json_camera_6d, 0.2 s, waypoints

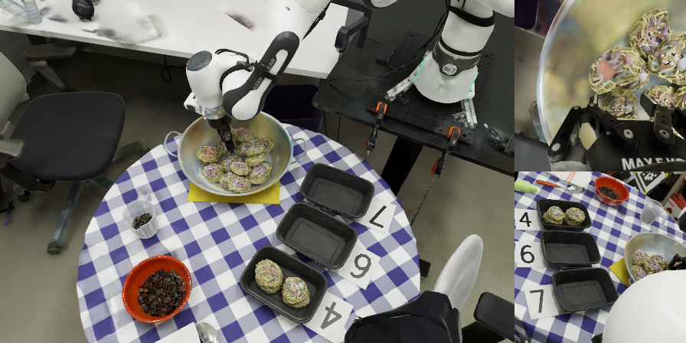R -92 -89 1226, 15 53 83, 34 76 -55, 75. Camera 958, 0 -60 -80
{"arm": {"position": [-0.092, -0.089, 1.226], "rotation": [0.929, -0.363, 0.067, 0.338, 0.763, -0.550], "gripper": 0.075}}

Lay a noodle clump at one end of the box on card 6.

{"arm": {"position": [-0.098, -0.079, 1.234], "rotation": [0.936, -0.340, 0.088, 0.329, 0.761, -0.559], "gripper": 0.075}}
